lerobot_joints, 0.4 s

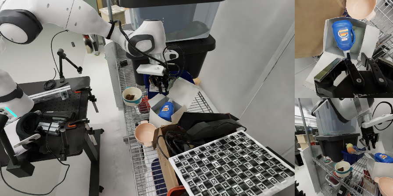R joints -14 48 16 -76 -34 129 -33, 780 -82 196, 16 -26 -95, -73 63 -29, 34. Camera 613 -675 776, 9 69 -72, 99 -13 0
{"j1.pos": -13.7, "j2.pos": 48.2, "j3.pos": 15.7, "j4.pos": -75.6, "j5.pos": -33.8, "j6.pos": 129.1, "j7.pos": -33.2, "grip.pos": 38}

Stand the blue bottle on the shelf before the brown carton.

{"j1.pos": -8.5, "j2.pos": 53.8, "j3.pos": 11.2, "j4.pos": -67.9, "j5.pos": -39.2, "j6.pos": 128.4, "j7.pos": -30.6, "grip.pos": 39}
